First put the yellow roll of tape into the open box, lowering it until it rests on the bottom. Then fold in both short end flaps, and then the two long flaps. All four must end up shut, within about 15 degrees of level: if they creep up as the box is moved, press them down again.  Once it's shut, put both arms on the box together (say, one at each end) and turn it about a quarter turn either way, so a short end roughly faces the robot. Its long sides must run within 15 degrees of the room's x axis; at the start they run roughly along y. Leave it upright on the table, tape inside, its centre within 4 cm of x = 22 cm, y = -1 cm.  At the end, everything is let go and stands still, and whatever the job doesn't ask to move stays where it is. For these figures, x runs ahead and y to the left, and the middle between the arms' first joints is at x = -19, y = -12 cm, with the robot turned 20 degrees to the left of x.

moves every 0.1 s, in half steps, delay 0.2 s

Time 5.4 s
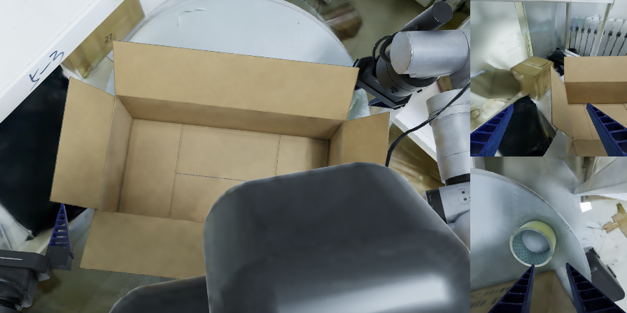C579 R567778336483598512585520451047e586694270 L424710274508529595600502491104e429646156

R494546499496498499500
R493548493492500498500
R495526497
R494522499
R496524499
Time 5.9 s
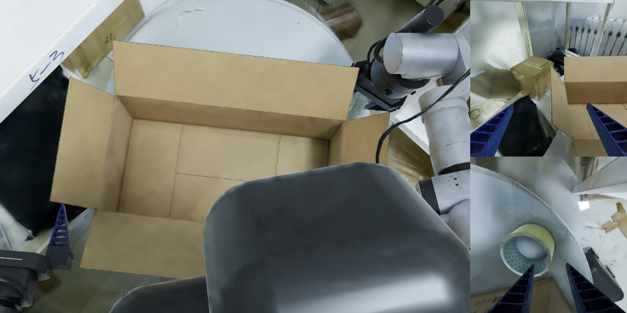C579 R566785336484598509586518451047e584693273 L424710274508529595600502491104e429646156

R495524497
R494520499
R494516499
R496514497
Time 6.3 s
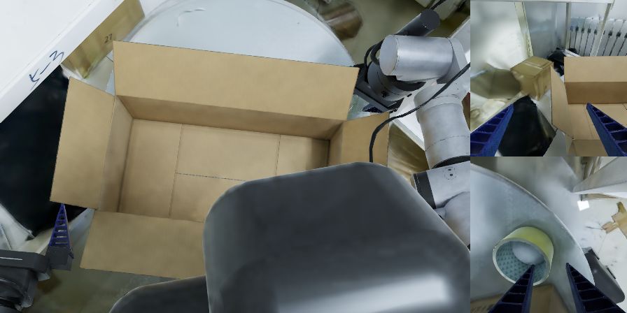C579 R566790337485598509586518451047e582692276 L424710274508529595600502491104e429646156

R494514499
R494514499
R494512499
R494506499498500500460
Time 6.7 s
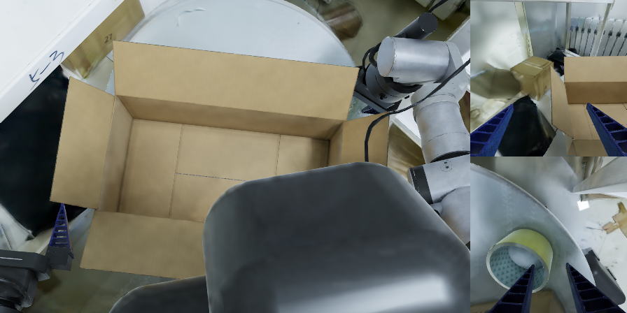C579 R566793336485598509586518452047e580690278 L424710274508529595600502491104e429646156

R494500499498500500460
R496500501500500500468
R496500497500500500488
R496500497500500500494
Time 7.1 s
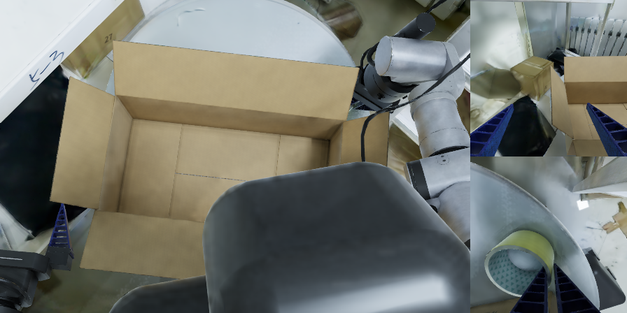C579 R566794337485599508586517451009e579690279 L424710274508529595600502491104e429646156

R498502498500498500494
R500502500500500500494
hold
hold
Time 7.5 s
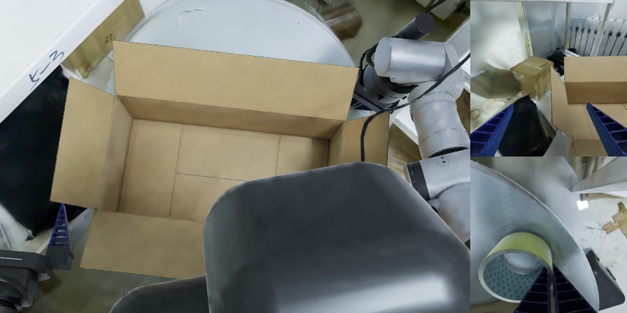C579 R566794336485599508586517452006e579690279 L424710274508529595600502491104e429646156

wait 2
R514462523515496497494
R527422548530492492494
R531402561537488489494
R520400561535486489494
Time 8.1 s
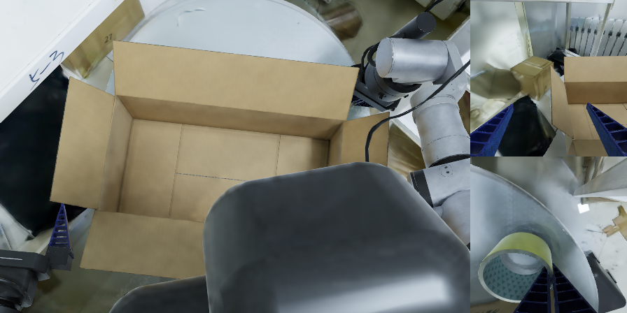C579 R567789339487598514587518454006e582692275 L424710274508529595600502491104e429646156

R513400558529484489494
R506396554526482493494
R498392542524478494494
R492390529521476496494
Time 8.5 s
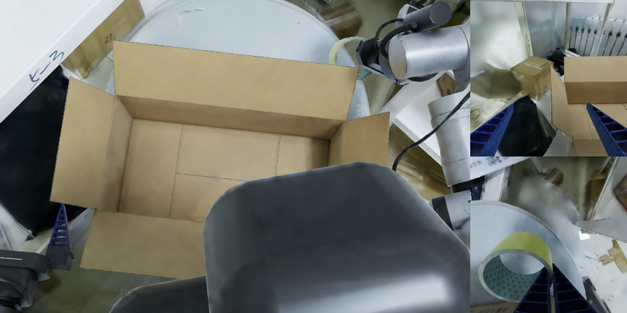C579 R571769352491593535592521468006e590694267 L424710274508529595600502491104e429646156

R484386517521472496494
R482386507519472498494
R477392491517470497494
R475396483515468497494
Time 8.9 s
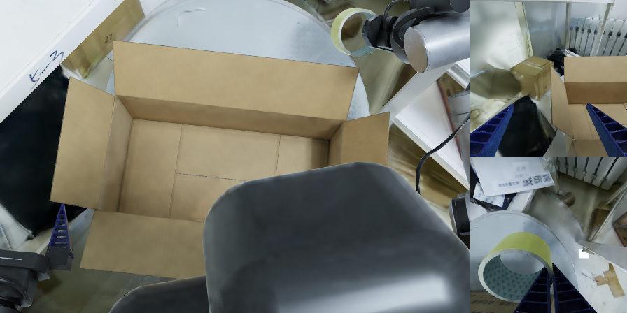C579 R568746357485588546597522489006e596692266 L424710274508529595600502491104e429646156

R468410467513466496494
R467422459513466496494
R468452447509468494494
R471472443507470493494
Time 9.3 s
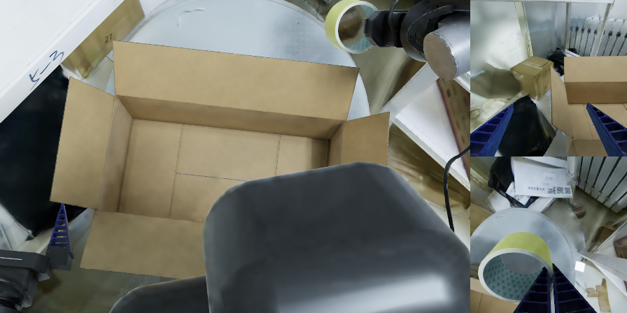C579 R561726352475583550597520515006e602689265 L424710274508529595600502491104e429646156

R476488455503478495494e530488483
R478504455504480493494e528488481
R472518444502474490494
R472520446500476492494
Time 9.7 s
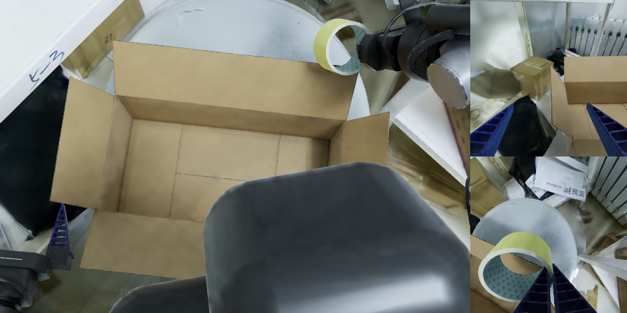C579 R556721342469582548593515534006e607687262 L424710274508529595600502491104e429646156

R475526450500480492494
R476538448498478489494
R474540446496478489494e510496490
R473542450494480489494e507496497
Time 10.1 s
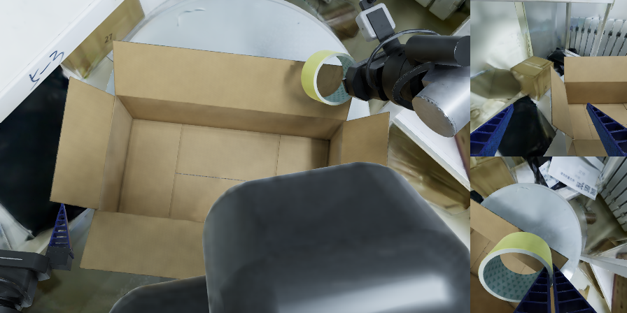C579 R550726331467584543587509549006e609688258 L424710274508529595600502491104e429646156

R475548452493480486494
R475550452493478486494
R474552454492480488494
R476554456491482486494
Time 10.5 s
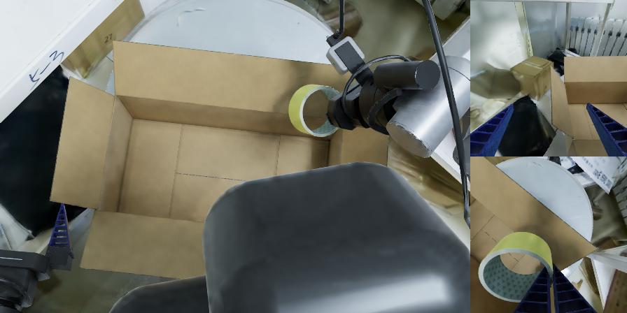C579 R545736321469589534579504562006e609688257 L424710274508529595600502491104e429646156

R476552456491482486494
R476552458491482486494
R478556459491482484494e479504522
R479552463491482486494e479502524
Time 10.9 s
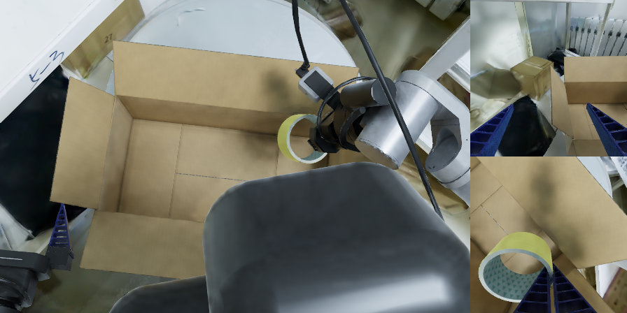C579 R540747312474594524570501571006e605690259 L424710274508529595600502491104e429646156

R482552466489482484494
R480556466489482484494
R482548470491484486494
R485552471491486484494
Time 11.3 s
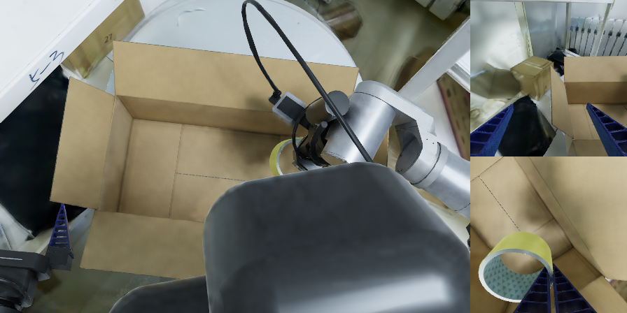C579 R536759305483597514560499580006e599692263 L424710274508529595600502491104e429646156

R483558472489484484494
R487550473491486486494e465502524
R491552482494490489494e469500520
R493560484494488491494
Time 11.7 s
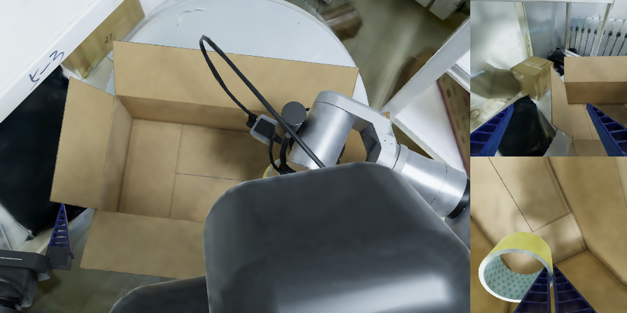C579 R532770299493600505551499586006e590694266 L424710274508529595600502491104e429646156

R495558485494490491494
R497548493495496493494
R498538498
R500530498
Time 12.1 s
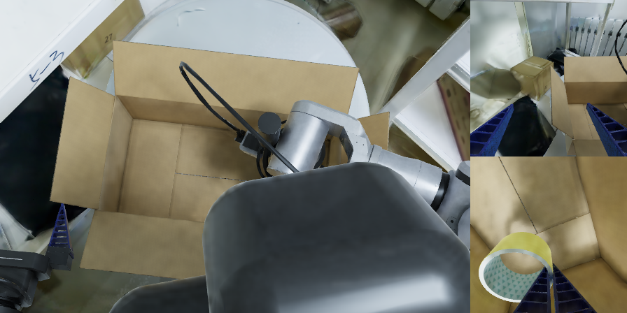C579 R531782296499600501545500589006e584695269 L424710274508529595600502491104e429646156

R498526498
R499522496500498500494
R501516496
R499514496
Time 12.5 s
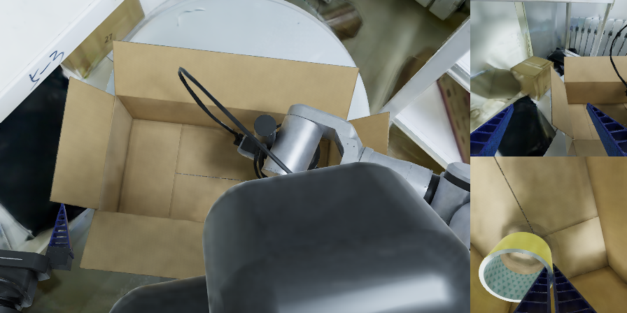C579 R531788296500600500545500590006e581696268 L424710274508529595600502491104e429646156

R499514496498498498494
R499514496
R498512500
R500508500
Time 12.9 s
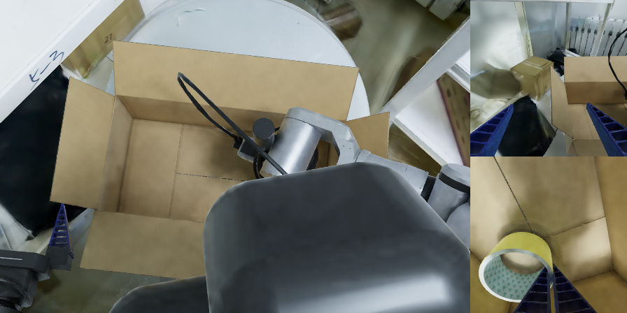C579 R531791295501600500544500590006e579696268 L424710274508529595600502491104e429646156

hold
hold
hold
hold
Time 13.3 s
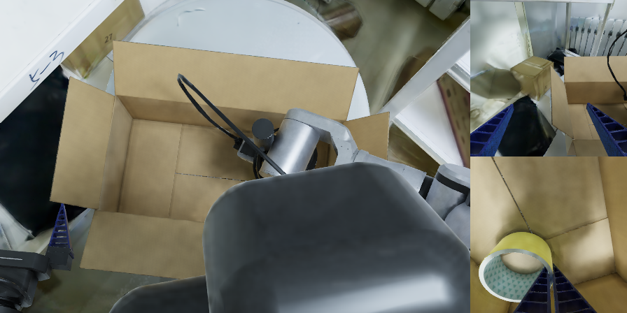C579 R531792295501600500544500590006e578697268 L424710274508529595600502491104e429646156

hold
R498504500
R498512500
R500500500
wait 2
R504500499
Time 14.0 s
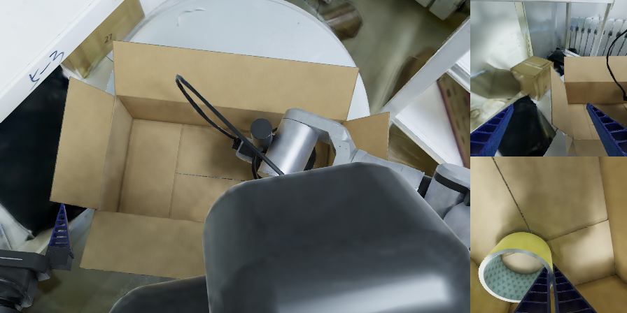C579 R530793295501600500543500590006e578697268 L424710274508529595600502491104e429646156

R504500499
hold
hold
hold
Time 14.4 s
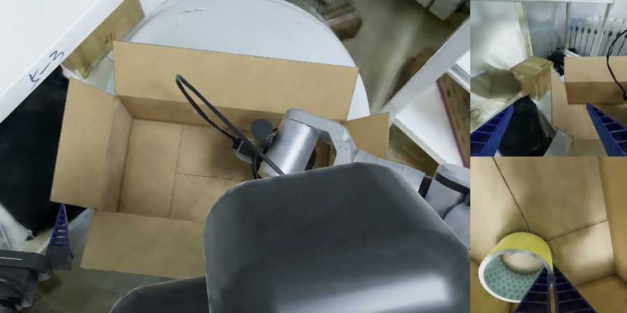C579 R530792295501600500543500590006e578697268 L424710274508529595600502491104e429646156

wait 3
R500498500500500500514
R500498500500500500510
R500486500500500500515
R502474500500500500508
R498470502500500500505
R498480502
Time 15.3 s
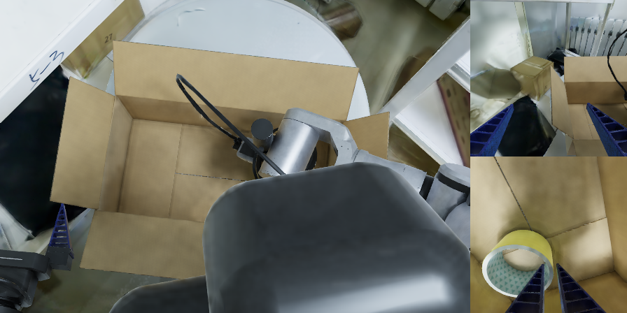C579 R531790295501600500543500590021e579696268 L424710274508529595600502491104e429646156

R499480504502500502500
R505474507
R505472503501500504500
R504470503503502505500
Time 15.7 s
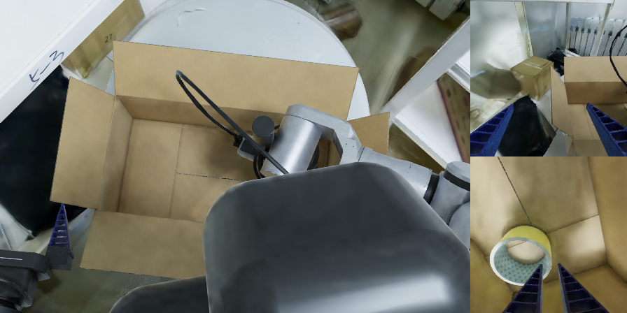C579 R531786295501600500543499590024e581696269 L424710274508529595600502491104e429646156

R505470503
R503472505501500504500
R503476505
R507476504503502505494
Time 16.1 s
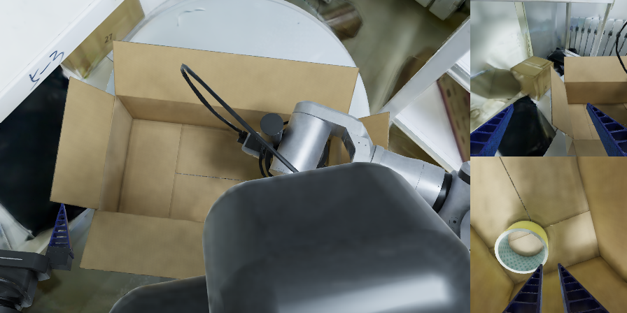C579 R532780296499600501544499590024e586695269 L424710274508529595600502491104e429646156

R509476506503502507494
R513476507503502507500
R511474506503502505500
R509474504503502507500
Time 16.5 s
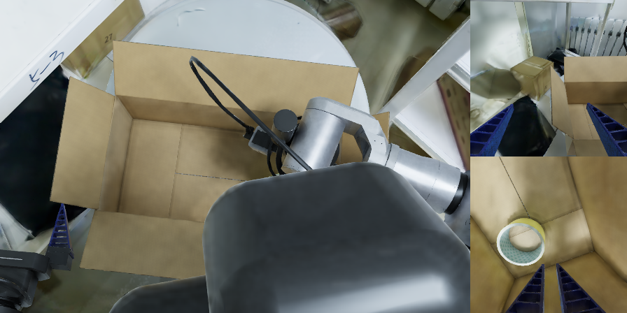C579 R534775297495600503545500589019e591693268 L424710274508529595600502491104e429646156

R509474506505502507500
R513474507505502507500e532484502
R509476506503502507500e527482505
R511476508503502505495
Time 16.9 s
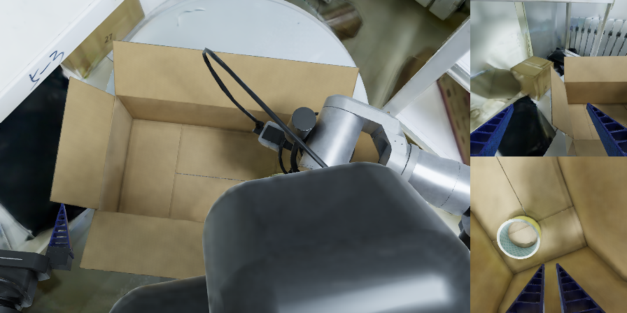C579 R537770298491599505547500588018e596691267 L424710274508529595600502491104e429646156

R509474508503502507495
R513474507503502507500
R513474507505502507500
R511474506505502507500
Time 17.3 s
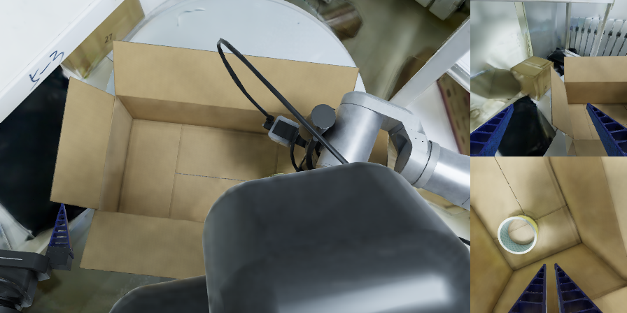C579 R540765299487599507548500588014e602688267 L424710274508529595600502491104e429646156

R511474506503502507500
R513474509503502507500
R513476509505502505500
R513476507505502505495
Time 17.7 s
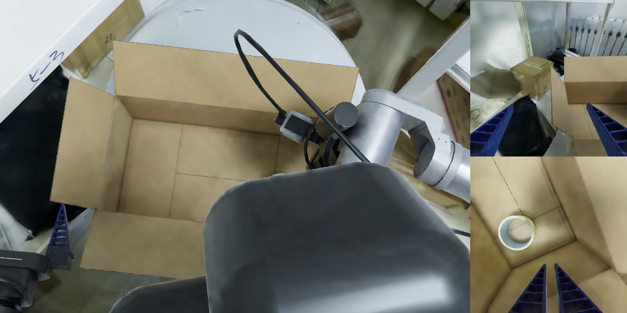C579 R542760300483598510550500587014e608685265 L424710274508529595600502491104e429646156

R513474507503502507495
R513474507503502507500
R513476507503502507500
R513476505503502507500
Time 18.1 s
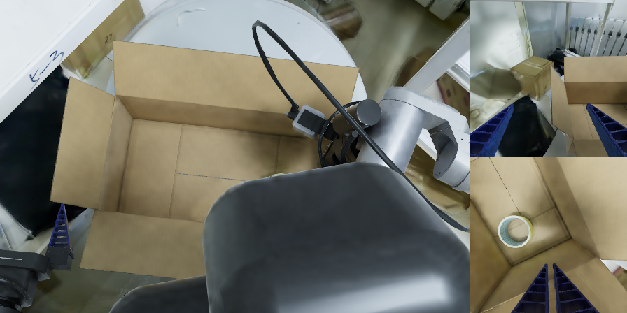C579 R545755301479597512551500586009e613682263 L424710274508529595600502491104e429646156

R515474507505502505500
R515474507503502505500
R513476507503502507500
R515476509505502507500
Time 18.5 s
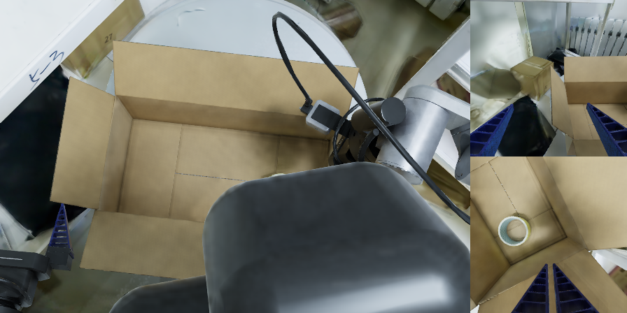C579 R549750302475596515552500585009e618678261 L424710274508529595600502491104e429646156

R515478505503502507500
R517478505503502505500
R517476507503502505500
R515476505503502507500
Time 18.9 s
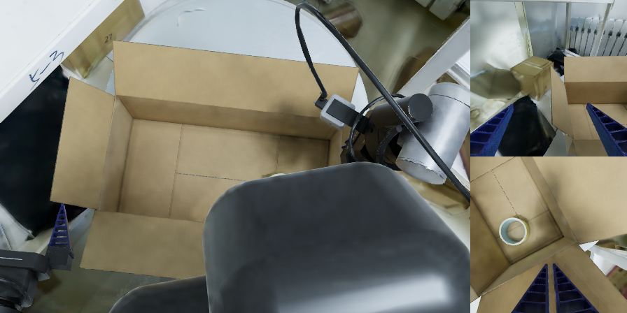C579 R552745304471594517554501584009e623673258 L424710274508529595600502491104e429646156

R517476507503502507500
R519478506503502505500
R517478507503502505500
R518480504501502504500 L500502500
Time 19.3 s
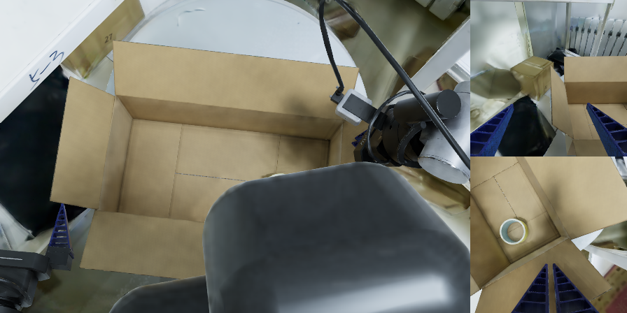C579 R555741305467593519555502584009e627668255 L424710274508529595600502491104e429646156

R519480506503502505500 L502504502
R521480506503502507500 L502504502
R522482504501502506500 L500504502
R525482507501502504500 L500506500
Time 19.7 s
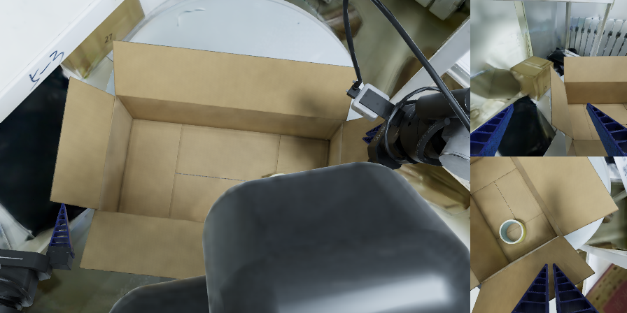C579 R559736305464591521556503583009e631662251 L425710274508529595600502491104e429646156

R523482507503502505500 L502506500
R523482507503504505500 L502504502498498500500
R524488503501504506490 L503514507496498499500
R528492502501502506490 L506520509496498499500
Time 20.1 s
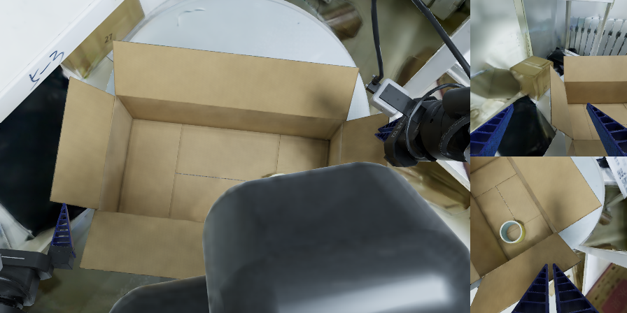C579 R563733306460589522557505582009e634656247 L425711274508529595600502491104e429647156

R532496502499502506500 L506526511496498501500
R532496502499502506500 L506526511496498499500
R530496504501504506500 L508524512496498499500
R522502500499504506500 L508526510496498499500
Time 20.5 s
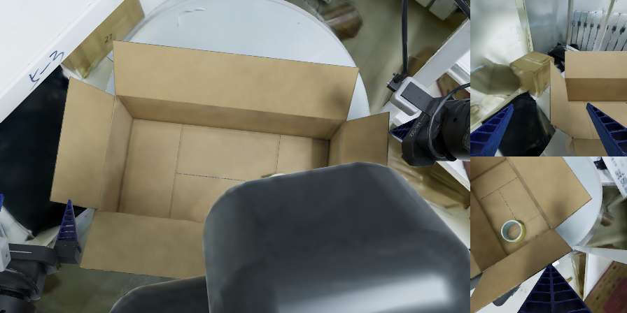C579 R569731306456587522557508582000e636651242 L426715276506532594600502493104e429650157

R516510499 L508526510496498499500
R515512499497502504500 L506528511496496501500
R511512498497500505500 L506526511496496499500
R512512500497500505500 L508526512496498499500
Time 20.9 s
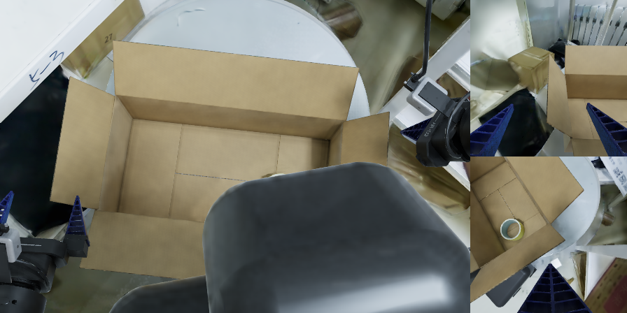C579 R573732306454586522558511581000e637650239 L427721278505535593600501495104e429655158

R513514498497502505500 L508526512496498499500
R511512498 L506520509
R503516495495500503500 L507520507496498499500
R497520493493500505500 L506526509494498501500
